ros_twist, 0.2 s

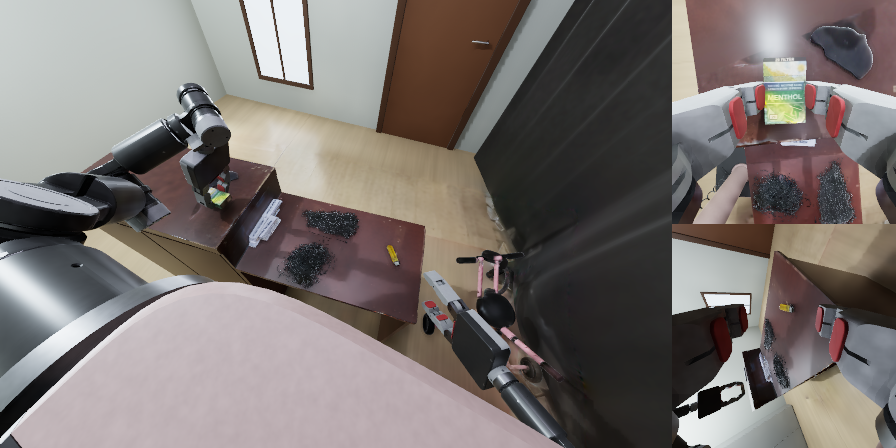R 414 -124 133, 67 56 -50, -38 -32 -87, 106. L 349 690 217, -4 37 -93, 100 7 -1, 58. Base. Head 28 55. Camera 70 39 834, 51 26 -82, 47 -89 0

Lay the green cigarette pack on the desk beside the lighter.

right_twist: {linear: {x: 0.000, y: 0.000, z: 0.000}, angular: {x: 0.00, y: 0.00, z: 0.00}}
right_gripper: {position: 0.106}
left_twist: {linear: {x: 0.004, y: 0.006, z: 0.037}, angular: {x: 0.02, y: -0.02, z: 0.00}}
left_gripper: {position: 0.058}
cmd_vel: {linear: {x: 0.000, y: 0.000}, angular: {z: 0.00}}
head: {pan: 0.00, tilt: 0.00}
